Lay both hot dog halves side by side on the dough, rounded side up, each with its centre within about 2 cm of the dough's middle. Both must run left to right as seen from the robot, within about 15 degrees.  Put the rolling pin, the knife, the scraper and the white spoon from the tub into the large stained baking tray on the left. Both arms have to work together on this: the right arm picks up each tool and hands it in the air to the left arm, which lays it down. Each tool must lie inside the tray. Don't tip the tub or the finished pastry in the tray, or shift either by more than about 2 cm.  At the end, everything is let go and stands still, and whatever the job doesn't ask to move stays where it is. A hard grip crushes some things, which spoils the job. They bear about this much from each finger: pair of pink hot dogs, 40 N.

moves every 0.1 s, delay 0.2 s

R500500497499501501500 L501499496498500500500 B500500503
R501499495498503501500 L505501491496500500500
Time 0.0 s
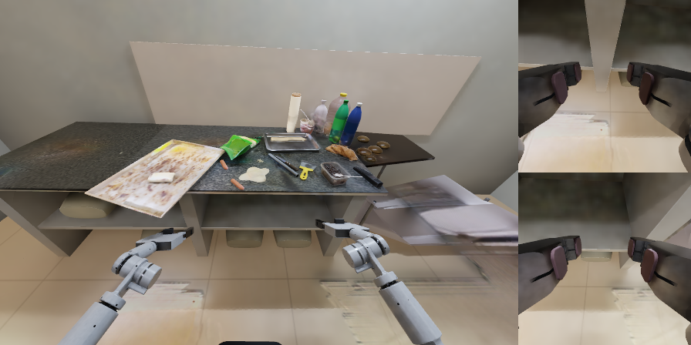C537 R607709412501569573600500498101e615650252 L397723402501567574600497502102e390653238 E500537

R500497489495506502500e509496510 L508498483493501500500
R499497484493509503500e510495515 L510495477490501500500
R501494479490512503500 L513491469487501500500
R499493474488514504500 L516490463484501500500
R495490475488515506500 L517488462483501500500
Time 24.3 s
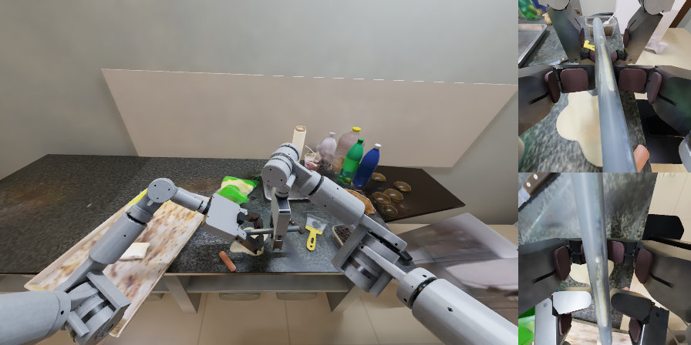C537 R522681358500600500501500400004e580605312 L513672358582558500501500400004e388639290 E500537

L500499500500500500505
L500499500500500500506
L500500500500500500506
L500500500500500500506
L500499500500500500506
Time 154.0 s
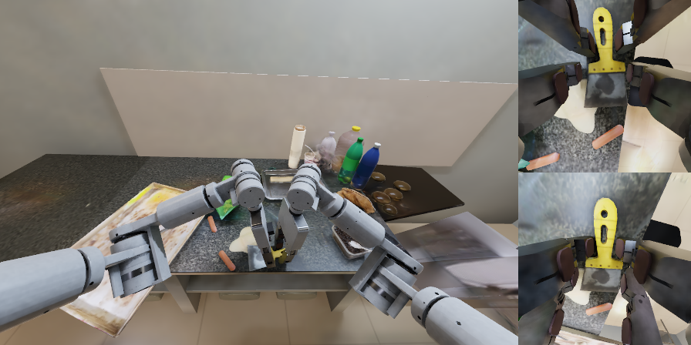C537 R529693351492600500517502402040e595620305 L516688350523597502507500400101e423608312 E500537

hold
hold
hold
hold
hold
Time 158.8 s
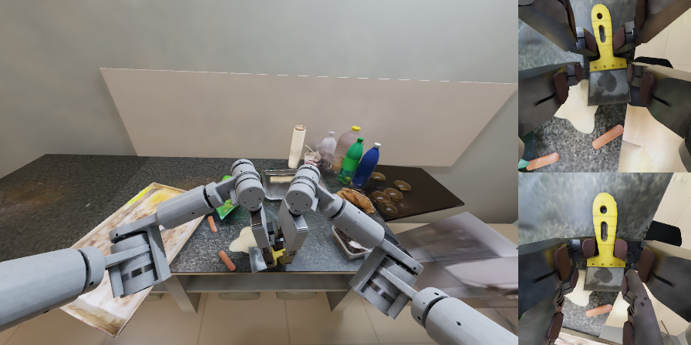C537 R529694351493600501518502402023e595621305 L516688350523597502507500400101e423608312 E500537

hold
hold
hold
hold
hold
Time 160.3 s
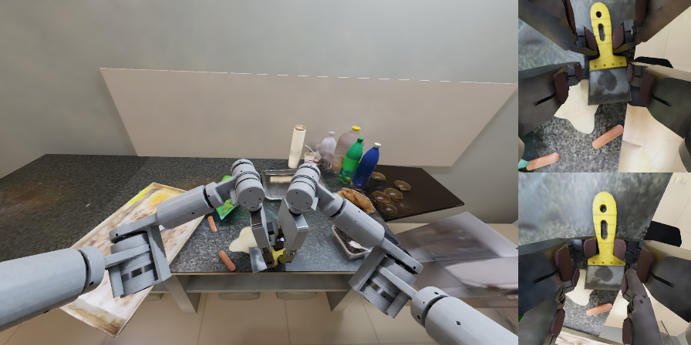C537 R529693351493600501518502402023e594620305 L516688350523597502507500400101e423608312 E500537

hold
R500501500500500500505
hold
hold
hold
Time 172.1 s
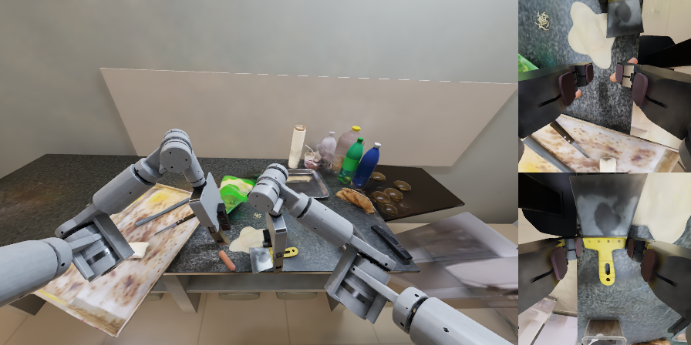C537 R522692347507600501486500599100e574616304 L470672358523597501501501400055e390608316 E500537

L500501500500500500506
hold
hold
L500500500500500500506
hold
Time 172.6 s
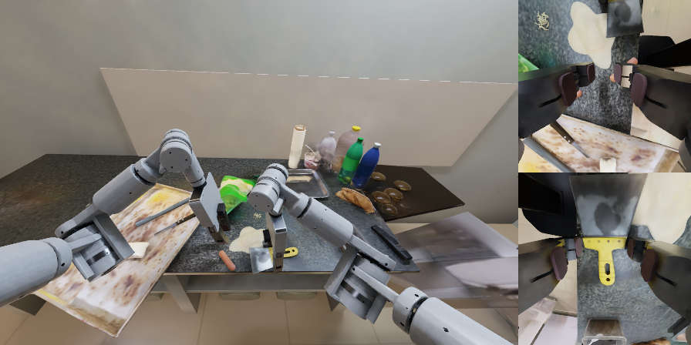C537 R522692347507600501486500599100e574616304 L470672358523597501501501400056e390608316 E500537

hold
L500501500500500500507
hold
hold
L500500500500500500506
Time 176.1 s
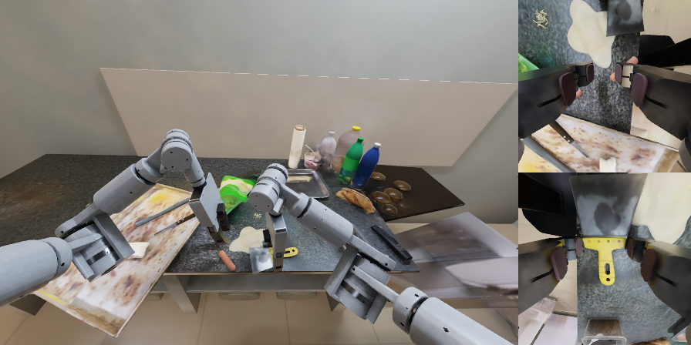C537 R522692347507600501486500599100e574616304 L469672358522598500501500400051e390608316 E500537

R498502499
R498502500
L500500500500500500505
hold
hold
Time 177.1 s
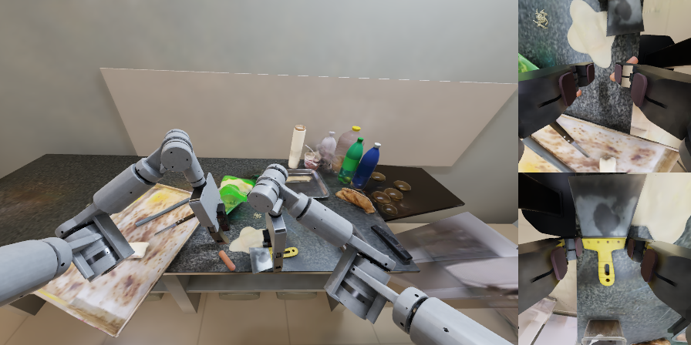C537 R521692348507600501487500599100e574616304 L469672358522598500501500400056e390608316 E500537

hold
L500501500500500500506
hold
hold
L500500500500500500506
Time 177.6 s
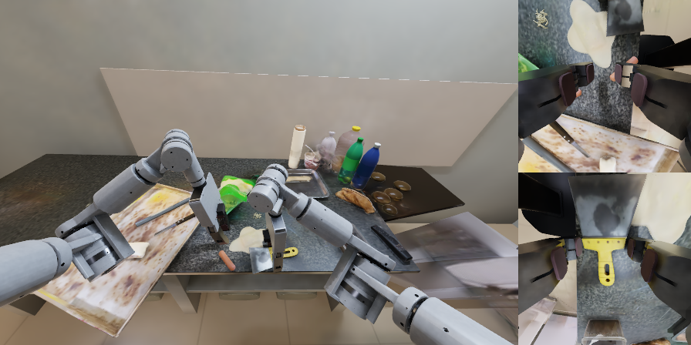C537 R521692348507600501487500599100e574616304 L469672358522598500501500400050e390608316 E500537

hold
hold
L500501500500500500506
hold
hold
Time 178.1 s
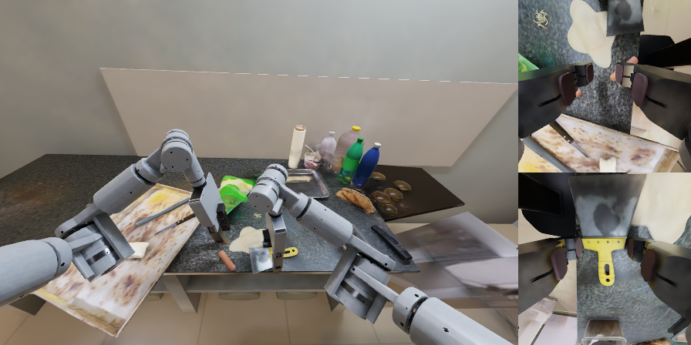C537 R521692348507600501487500599100e574616304 L469672358522598500501500400052e390608316 E500537

L500500500500500500505
hold
hold
L500501500500500500505
hold
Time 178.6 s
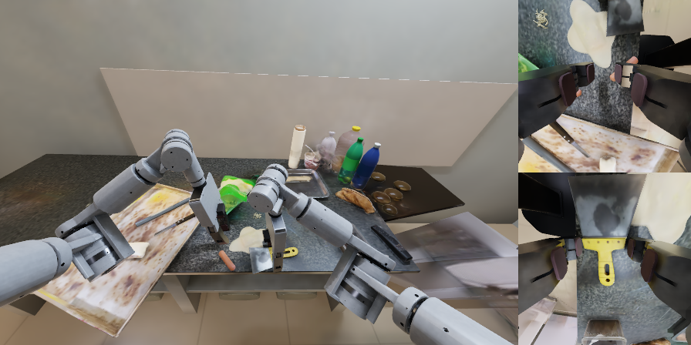C537 R521692348507600501487500599100e574616304 L469672358522598500501500400056e390608316 E500537

hold
L500500500500500500505
hold
hold
hold
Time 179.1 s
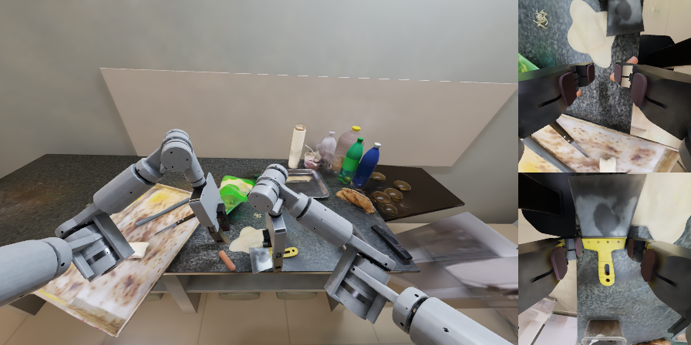C537 R521692348507600501487500599100e574616304 L469672358522598500501500400054e390608316 E500537

hold
L500501500500500500505
hold
hold
L500500500500500500505
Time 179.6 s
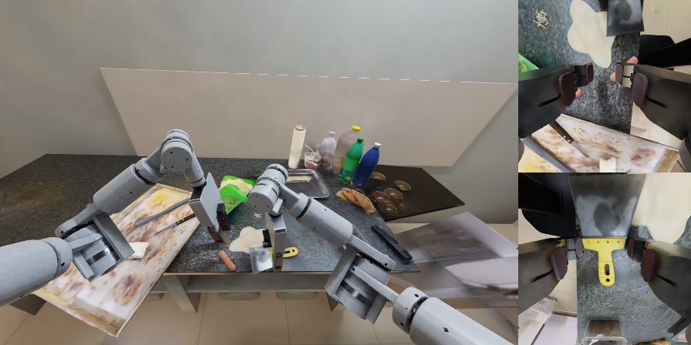C537 R521692348507600501487500599100e574616304 L469672358522598500501500400049e390608316 E500537

hold
hold
L500501500500500500505
hold
hold
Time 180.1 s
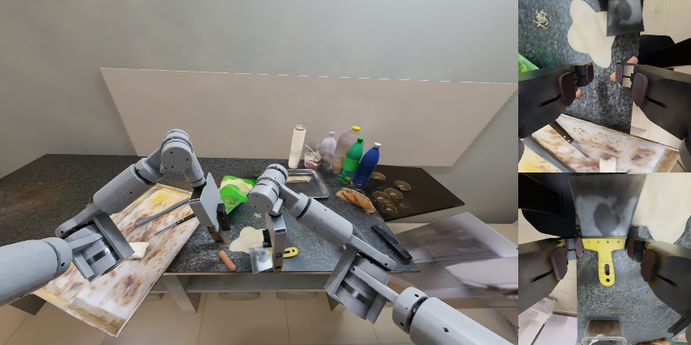C537 R521692348507600501487500599100e574616304 L469672358522598500501500400055e390608316 E500537

L500500500500500500505
R500501500500500500476
R500501500500500500476
L500501500500500500506
R500500500500500500510
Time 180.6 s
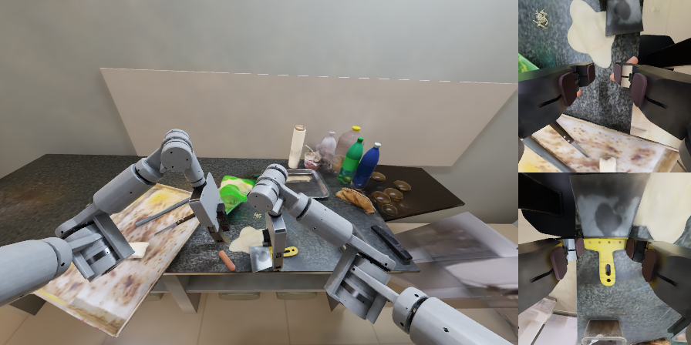C537 R521693348507600501487500599077e574616304 L469672358522598500501500400055e390608316 E500537

hold
L500500500500500500506
hold
hold
L500500500500500500506
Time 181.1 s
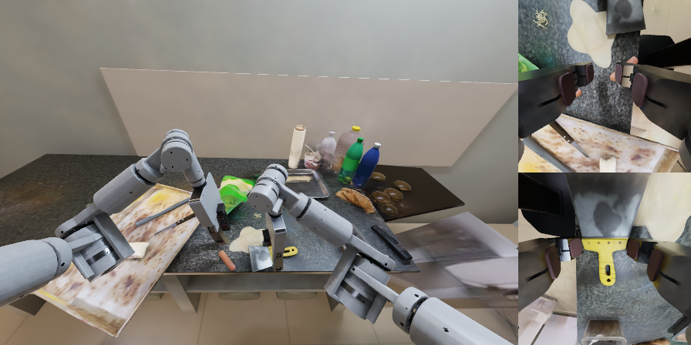C537 R521693348507600501487500599079e574616304 L469672358522598500501500400050e390608316 E500537

hold
hold
L500501500500500500505
hold
hold
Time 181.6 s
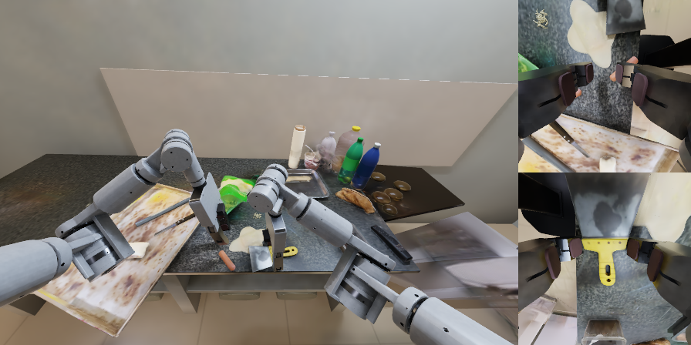C537 R521693348507600501487500599079e574616304 L469672358522598500501500400055e390608316 E500537

L500500500500500500506
hold
hold
L500501500500500500505
hold
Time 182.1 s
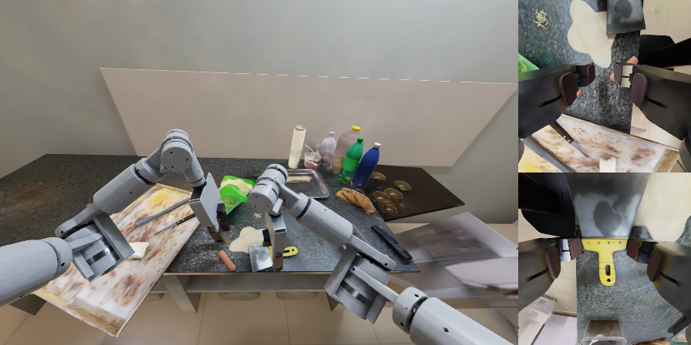C537 R521693348507600501487500599079e574616304 L469672358522598500501500400056e390608316 E500537

hold
L500500500500500500506
hold
hold
L500501500500500500505
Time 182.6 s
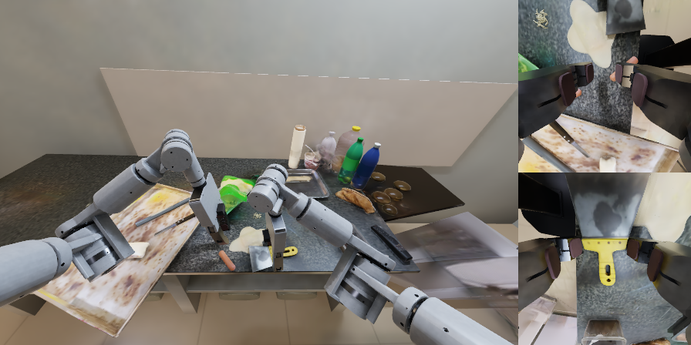C537 R521693348507600501487500599079e574616304 L469672358522598500501500400050e390608316 E500537

hold
hold
L500500500500500500507
hold
hold
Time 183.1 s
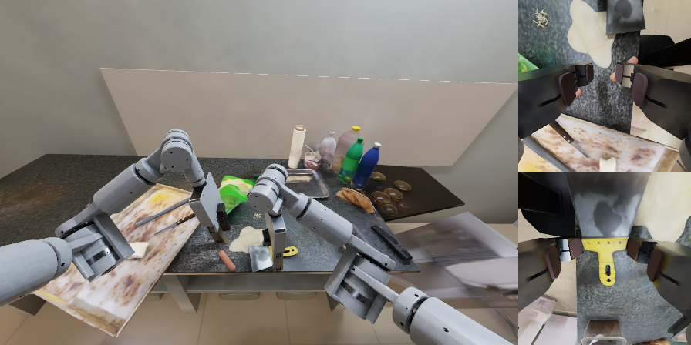C537 R521693348507600501487500599079e574616304 L469672358522598500501500400054e390608316 E500537

L500501500500500500506
hold
hold
L500500500500500500506
hold
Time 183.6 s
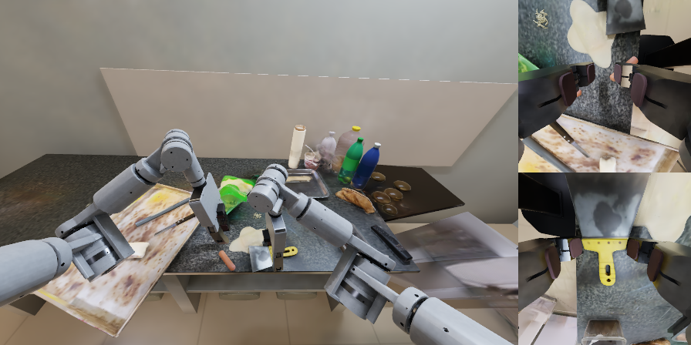C537 R521693348507600501487500599078e574616304 L469672358522598500501500400056e390608316 E500537

hold
L500500500500500500507
hold
hold
L500501500500500500507
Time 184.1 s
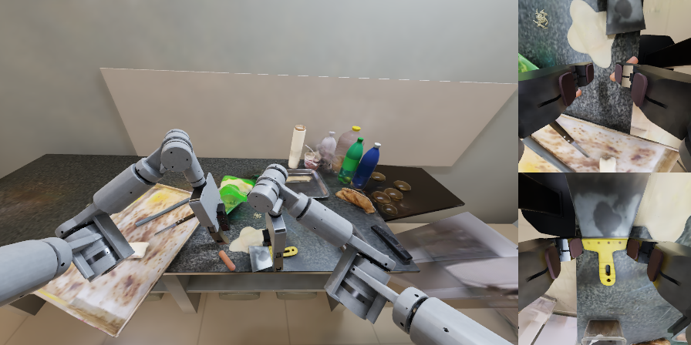C537 R521693348507600501487500599078e574616304 L469672358522598500501500400049e390608316 E500537

hold
hold
L500500500500500500506
hold
hold
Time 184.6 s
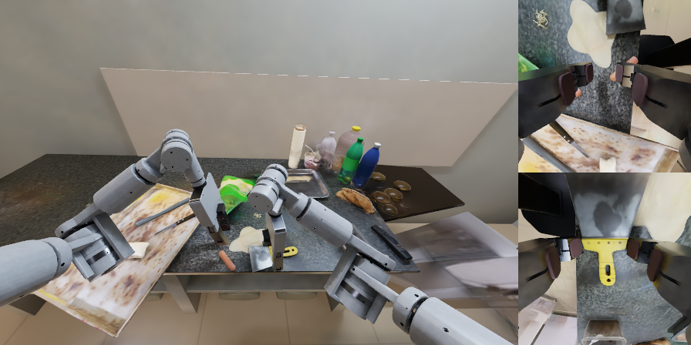C537 R521693348507600501487500599078e574616304 L469672358522598500501500400054e390608316 E500537

L500501500500500500507
hold
hold
L500500500500500500506
R500496500
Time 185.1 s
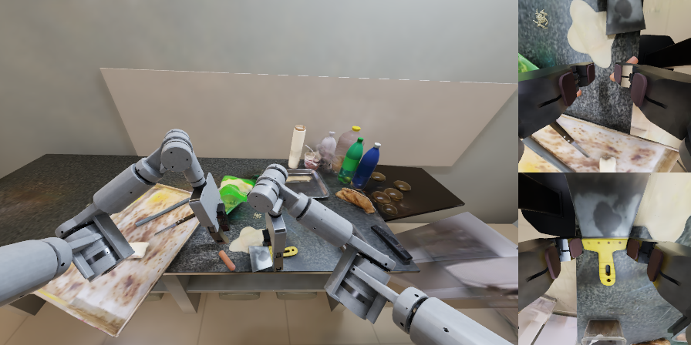C537 R521693348507600501487500599078e574615304 L469672358522598500501500400056e390608316 E500537

R500492500
R500490500 L500501500500500500506
R500489500
R500494500
R499498500 L500500500500500500506
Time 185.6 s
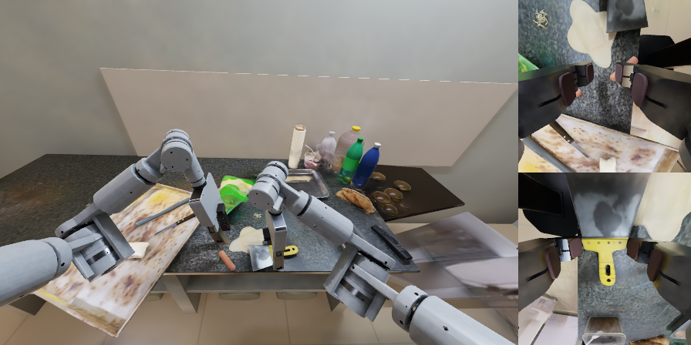C537 R522689348507600501487500599078e574614304 L469672358522598500501500400050e390608316 E500537

hold
hold
L500500500500500500505
hold
hold
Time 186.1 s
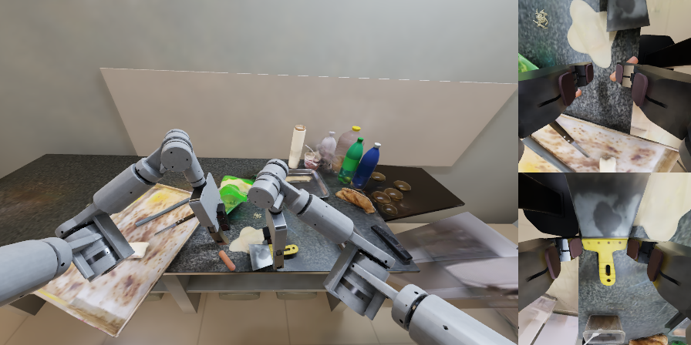C537 R521688348507600501486500599078e573614305 L469672358522598500501500400055e390608316 E500537

L500501500500500500506
hold
hold
L500500500500500500506
hold
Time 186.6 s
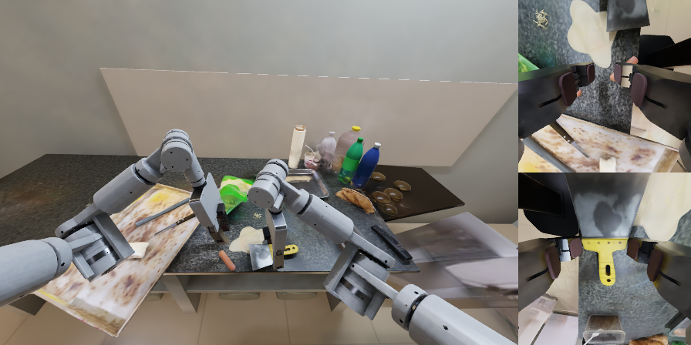C537 R521688348507600501487500599078e573614305 L469672358522598500501500400057e390608316 E500537

hold
L500500500500500500507
hold
hold
L500501500500500500506
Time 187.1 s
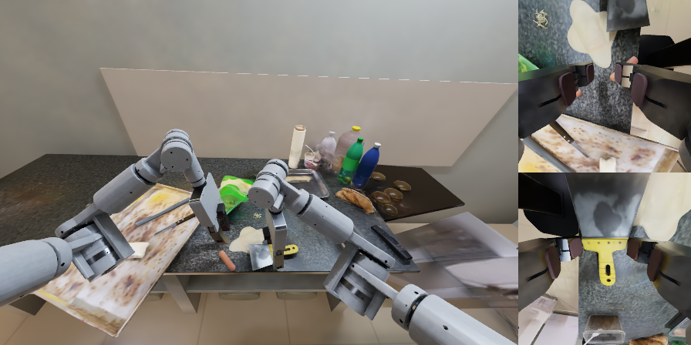C537 R521688348507600501487500599078e573614305 L469672358522598500501500400050e390608316 E500537

hold
hold
L500500500500500500506
hold
hold
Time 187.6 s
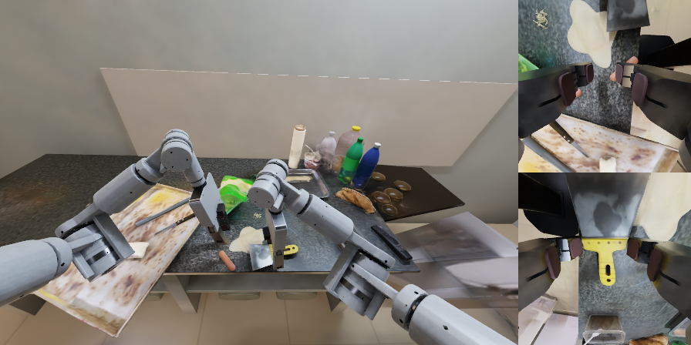C537 R521688348507600501487500599078e573614305 L469672358522598500501500400052e390608316 E500537

L500501500500500500505
hold
hold
L500500500500500500505
hold
